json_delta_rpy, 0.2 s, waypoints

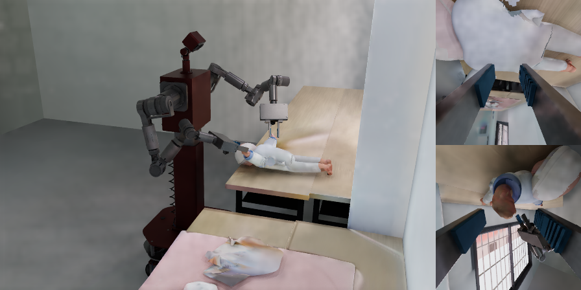R 336 -166 169, 59 71 -38, -75 66 7, 66. L 450 51 173, 16 -46 -88, 95 32 1, 34. Base. Camera 875 -2040 888, -31 89 -34, 94 33 0

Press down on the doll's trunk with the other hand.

{"right": {"position": {"x": 0.7, "y": 2.0, "z": 7.7}, "rotation": {"roll": -2.9, "pitch": 2.0, "yaw": 0.0}, "grip": 0.79}, "left": {"position": {"x": -0.6, "y": 4.3, "z": 1.7}, "rotation": {"roll": 2.0, "pitch": 0.5, "yaw": -1.0}, "grip": 0.38}}
